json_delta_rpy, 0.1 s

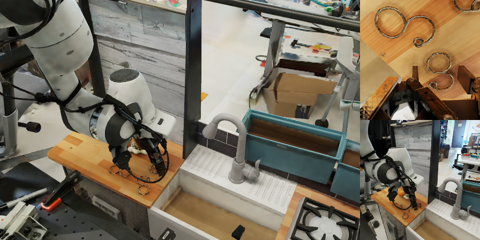R 586 109 127, 16 -10 -98, 51 86 0, 59. Camera 80 -349 882, 61 45 -65, 60 -80 0

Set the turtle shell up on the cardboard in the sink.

{"arm": {"position": {"x": 0.4, "y": 8.1, "z": 12.8}, "rotation": {"roll": 0.5, "pitch": 0.5, "yaw": -3.0}, "grip": 0.65}}
